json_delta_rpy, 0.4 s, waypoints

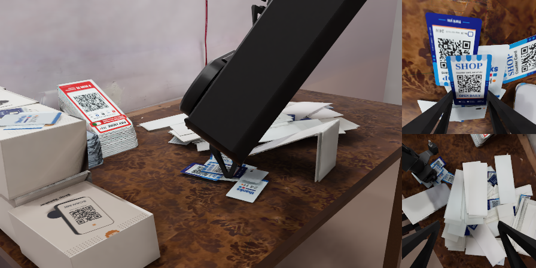R 426 -78 261, 16 37 -91, 91 -41 0, 99. L 316 159 19, 1 -1 -100, 37 -93 1, 53. Camera -189 734 358, 68 -65 -33, -69 -72 -1

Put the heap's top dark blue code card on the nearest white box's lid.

{"right": {"position": {"x": -0.1, "y": 0.0, "z": -0.1}, "rotation": {"roll": 0.0, "pitch": 0.1, "yaw": 0.0}, "grip": 1.00}, "left": {"position": {"x": 1.2, "y": 2.6, "z": 8.1}, "rotation": {"roll": 0.4, "pitch": 0.2, "yaw": 0.3}, "grip": 0.46}}
